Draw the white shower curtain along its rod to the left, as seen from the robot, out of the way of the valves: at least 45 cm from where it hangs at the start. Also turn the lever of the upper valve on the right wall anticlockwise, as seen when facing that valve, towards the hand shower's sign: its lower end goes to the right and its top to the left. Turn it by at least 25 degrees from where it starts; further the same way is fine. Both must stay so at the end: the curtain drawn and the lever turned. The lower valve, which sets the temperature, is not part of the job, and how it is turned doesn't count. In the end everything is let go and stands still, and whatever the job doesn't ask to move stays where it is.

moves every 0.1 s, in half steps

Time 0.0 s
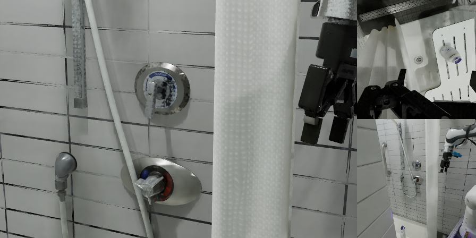C514 R549560435481598489437479425088e617506337

R510496522499512511500
R519490546498526520500
R528486567495538529500
R532480575495544535500
R530476579494546538500
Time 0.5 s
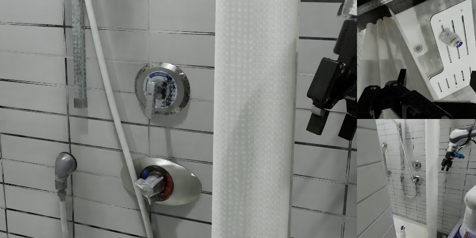C514 R553559443467594492429470436088e618506337

R530474581493546536500
R528474583493546536500
R528474586493546536500
R528476586493546536500
R531476586493546536500
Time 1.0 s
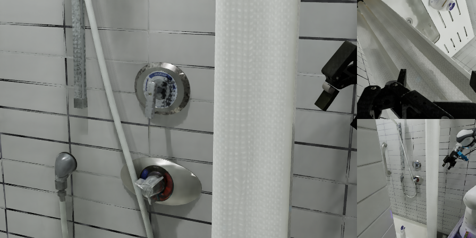C514 R559556457445584502423451458088e618506338

R531476586492546535500
R532474587494546533500
R530474589494546533500
R527474591495546535500
R521476596493546536500
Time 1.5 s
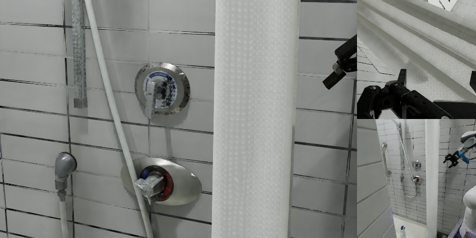C514 R565552472431570517428434481088e618505341

R515476601492546535500
R507478607492544535500
R499478611492544535500
R498482584494532525500
R498482584494532525500
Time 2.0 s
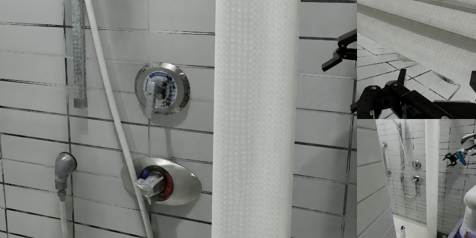C514 R566550488425557534440420500088e617503346

R499478591494534528500
R499480572495528522500
R491482579493528523500
R483478588494532525500
R485480574496526521500
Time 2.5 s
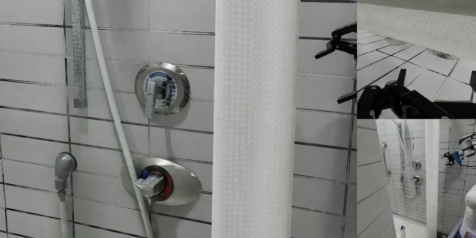C514 R564547501424546546453412511088e616502352

R468484572495524519500
R454482570495524519500
R447480571495524519500
R445484565495522517500
R453486556496518514500
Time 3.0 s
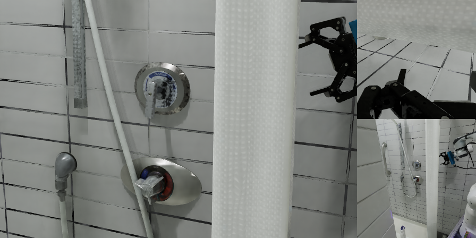C514 R555545510426539555465408518088e613500360

R462488549498516510500
R470488542498514510500
R478488536499512508500
R481488531501510507500
R484488528499508506500
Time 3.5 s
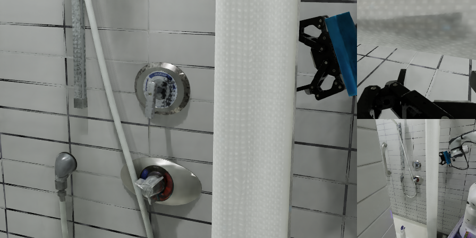C514 R549544515428536559471407522088e611499364

R486488527501508504500
R489490527501508504500
R487490526501508504500
R490492523501506504500
R495492519
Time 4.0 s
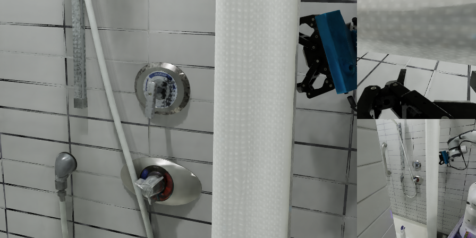C514 R546543517429535561474406524088e609498366

R499492518
R503492516
R503492516
R501494514
R502494512
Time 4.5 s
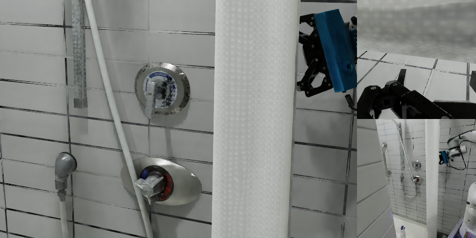C514 R546543518429534562475406524088e609498367

R502498509
R501498504
hold
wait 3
R486500470500492497500
R472502443499486496500
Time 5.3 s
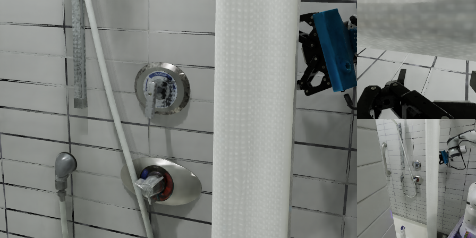C514 R546542519429534562474406523088e608498367

R466502432499484496500
R463502409498480494500
R464502395497478493500
R464502385495476494500
R459502376494472492500
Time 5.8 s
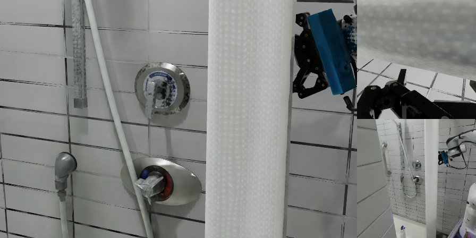C514 R539543508426538555467407519088e611499361

R460502370495472491500
R460502368495472491500
R471504390494478492500
R471504390495478491500
R469506389494478489500
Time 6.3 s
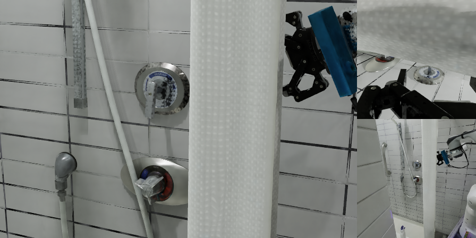C514 R532542493421541545461409514088e615501352

R465508380496476488500
R473508396494480489500
R473510393494480489500
R475510389494478487500
R472512382496476485500
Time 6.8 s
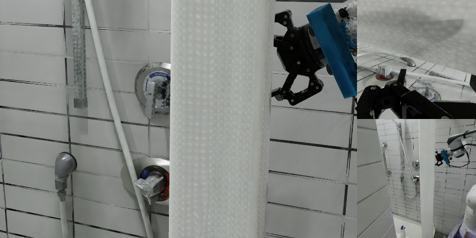C514 R526542479418545534455411509088e617504345

R480512398494482487500
R478512397494482487500
R478514392496480485500
R474516382495478484500
R482516401496482485500
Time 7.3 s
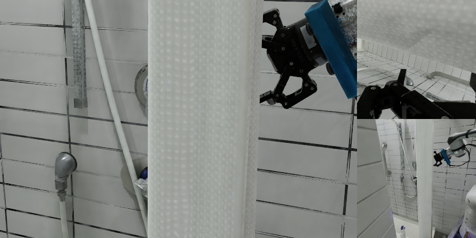C514 R519541464416549524450413503088e620507339

R483516399495484484500
R483518396496482483500
R478520387495480481500
R486520406495484484500
R486520403496484483500
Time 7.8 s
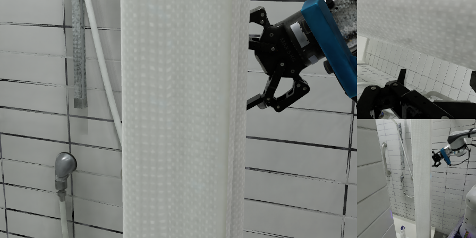C514 R513541450416553513446416496088e622510335

R487522400495484481500
R482522391497482480500
R487524408496486483500
R486524406498486481500
R485524402497484480500
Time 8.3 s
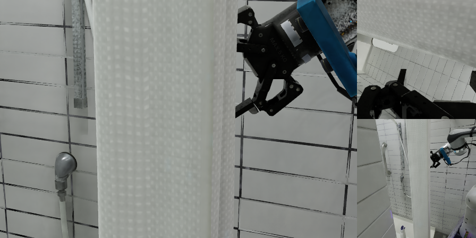C514 R507540436418557504442419490088e623512331

R480524393497482480500
R486524409495486481500
R486526409498486481500
R486526406497484480500
R484526400498482478500
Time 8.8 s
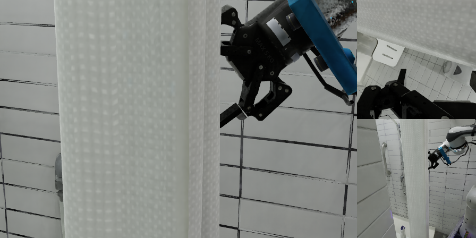C514 R501540421421562494440422483088e625514330

R489526414497486480500
R493526424499488480500
R497526433498490481500
R501524440498492481500
R503524446499494483500
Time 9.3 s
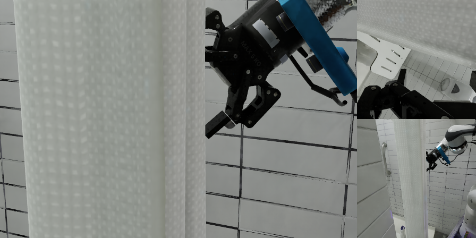C514 R497541410425565487439424477088e626515330

R504522453499496483500
R506520459500498484500
R507520464500498484500
R508520468499498486500
R509520470497498484500
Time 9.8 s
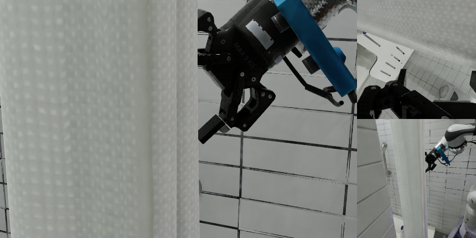C514 R495542405427566484438426474088e627515331

R509518470497498484500
R510518474499500486500
R511518481499502486500
R512518486499504486500
R513516487499504486500
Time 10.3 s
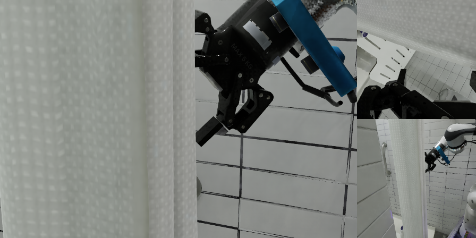C514 R494542402428567483438426473088e627515331

R514516489500504487500
R514516489500504487500
R514514492500504490500
R512512496499502493500
R510508500
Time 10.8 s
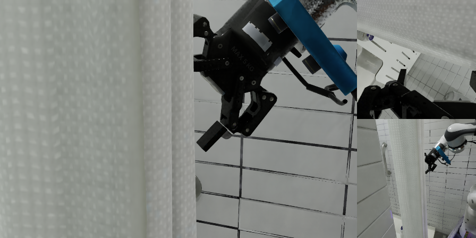C514 R495543400431570483434429474088e627515330

R505506503
R504504505
R502502506
R501502504
hold
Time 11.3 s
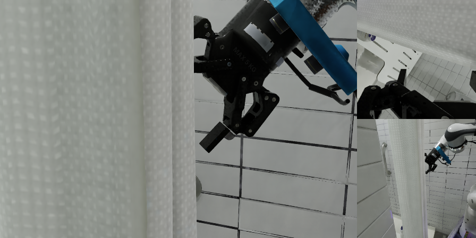C514 R496544401432571483433430475088e627515330

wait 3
R499502506502502499500e498498501
R500504516502504496500e494492505
R499506531502508490500e486484511
R500508551503514485500e476472522
R496510575504520479500e464458534
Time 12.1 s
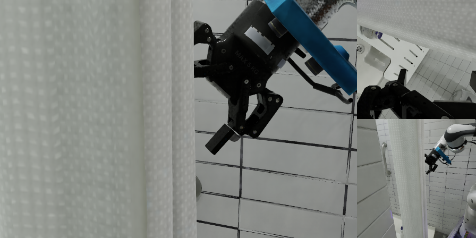C514 R498546404435575487429434476088e626514330

R492508599506524472500e449444549
R488510622508528468500e435434563
R486510642509532467500e424426574
R485512661511536463500e412424586
R486514678516540462500e403424596
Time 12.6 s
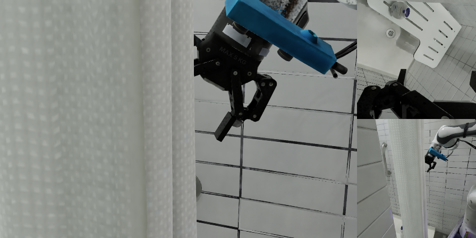C514 R500549425452587504413452487088e617506338

R485512692519544459500e393428604
R482512702523544461500e386434610
R479510710527546463500e377442615
R477510717531544462500e370452620
R475510721535544464500e364464625
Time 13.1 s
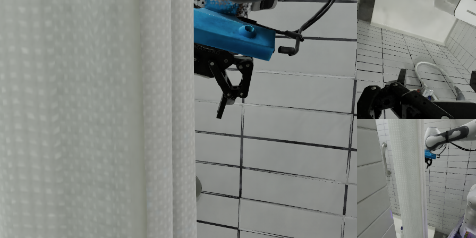C514 R503552459481593531403477508088e600496353

R469508723539542466500e360476626
R463508722545538469500e358488627
R457508717549534471500e359502624
R449510711551528474500e360516623
R443510700552524476500e365528619
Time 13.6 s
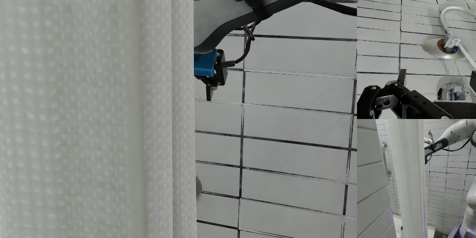C514 R502554497511581558404493527088e578495372

R434512689552518479500e368538614
R426514673552512481500e374548609
R419516658549506484500e381556601
R415518643547502485500e388560590
R411518625544498488500e397564580
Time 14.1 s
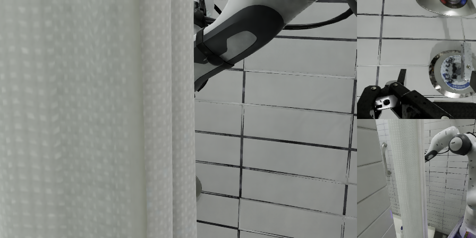C514 R496557525527557578406496535088e560501389

R411520610541494490500e407564572
R413520593537492491500e416562562
R416520578532490492500e429558552
R424518561526488494500e439552542
R430514546522488495500e451544532
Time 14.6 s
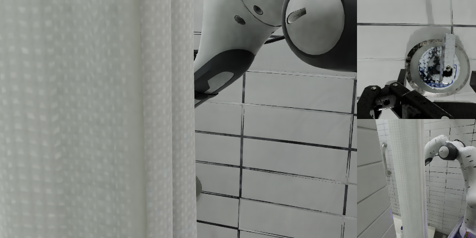C514 R488561540528539588405496532088e549510399

R441510532516490497500e461534521
R451504519509492498500e472524513
R459500510506492501500
R463498504504492499500
R464500500503492500500
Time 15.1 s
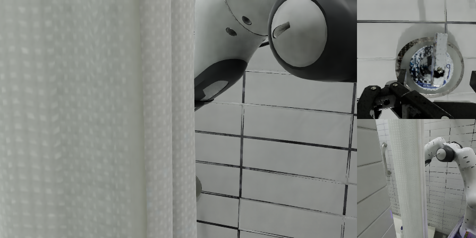C514 R485562543527534590405495531088e546512401

R464504500503492500500
R472506500502494499500
R480504501
R491502502
hold
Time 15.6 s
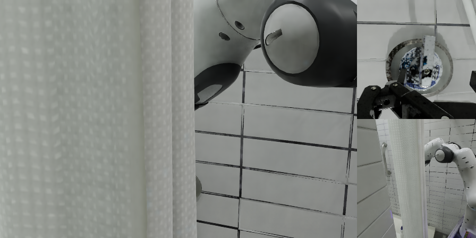C514 R481562543525534591404495528088e545514401

hold
hold
hold
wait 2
R513512516501500504492
R523520528502500506492
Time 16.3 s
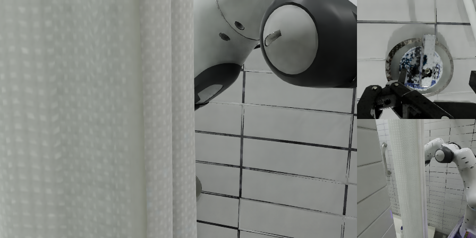C514 R481562544525533591404494528083e545514401

R528524534502500506493
R530528537501500507487
R524524532501500507486
R517518525502500506486
R509512518501500504481
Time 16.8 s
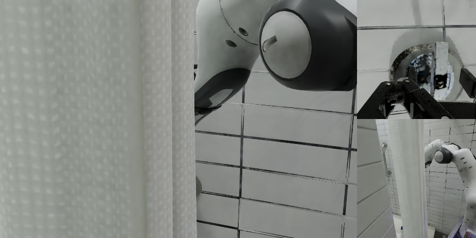C514 R486566550524533591404491528065e545515404

R507510515501500504488
R503506510501500504460
R502504509501500502460
R501502507501500502460
R499502506501500502460
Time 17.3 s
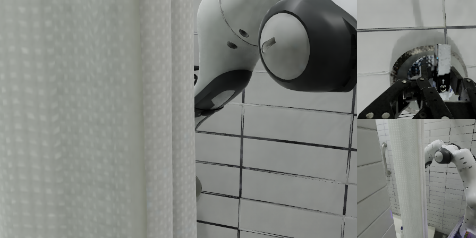C514 R487567551523533592404490528031e545515405

R499502506501500502465
R502502506501502502474
R507502505500502500479
R507502505500502500479
R507502505500502500479
R507502505
R507502505
R507502505
R507502505
R507502499493502485490
R509502495487502472490
R511502494481502457490
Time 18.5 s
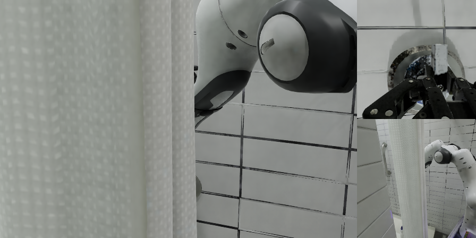C514 R486567551524533591404496526022e545516405

R512502493474504449490
R514502492473504444490
R514502492472504443490
R514500492472504443490
R515500490469506443490
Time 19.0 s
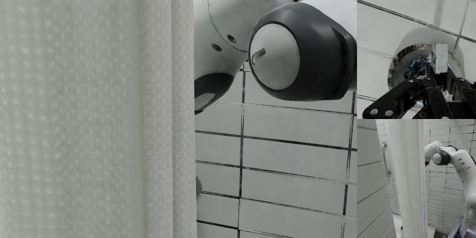C514 R487567550534535587408529525022e542519406

R515500490469506443490
R515498490469506443490
R514500492477506459490
R511500494484506474490
R511502494487506484490
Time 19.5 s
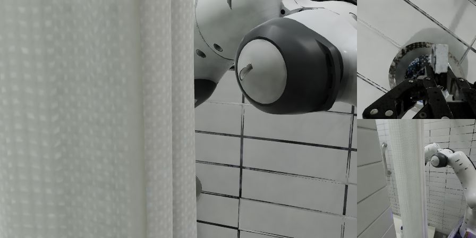C514 R488566550543534584418553521022e539522408

R508502494490504490490
R508502494489504493490
R508502494491504495490
R508502494492504496490
R508502494493504498490
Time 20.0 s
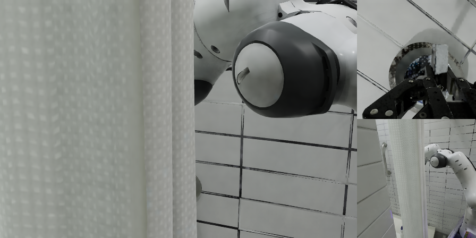C514 R489566550545535582420556521022e538523408

R508502494
R506502495
R506502495
R506502495
R506502495
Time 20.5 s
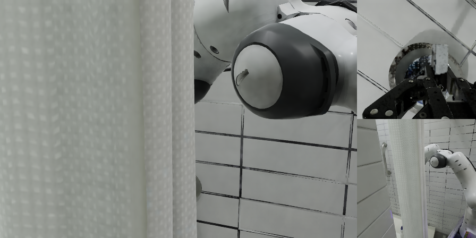C514 R489566550546536581420557520022e538524409

R506502495
R507500492500502500540
R505500491500502500540
R496490475500502500540
R477480462501498502540
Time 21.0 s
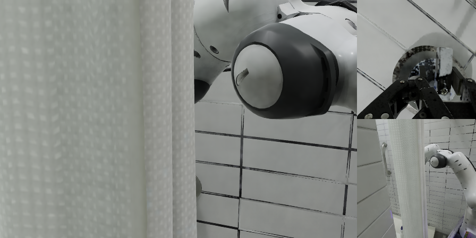C514 R490566549548536580421558522043e538523408

R456446435501496504540
R445416413501496504540
R455428425501496504532
R473452450503496503523
R490484478503496503515
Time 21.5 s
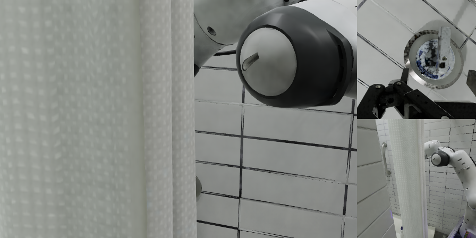C514 R483555538548536580421558521085e538520403

R499504496503496503506
R500510497
R499506498
R496502498503496503500
R494498499504496505500
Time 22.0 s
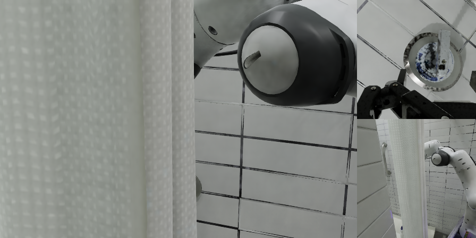C514 R483556537548536580421558521088e538519402

R496496501504496505500
R497496500
hold
hold
hold
